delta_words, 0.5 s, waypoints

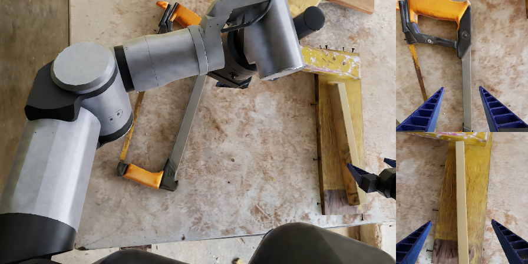R 700 763 142, -9 82 56, 99 0 17, 103. L 313 774 299, 6 99 14, 95 -1 -32, 63. Camera 863, 35 91 22, 93 -36 0

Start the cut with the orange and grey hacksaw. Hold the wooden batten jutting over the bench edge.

R right 1 tipaway 0 L right 11 down 9 near 3 tipnear 2 ccw 1 tipleft 2 close 1
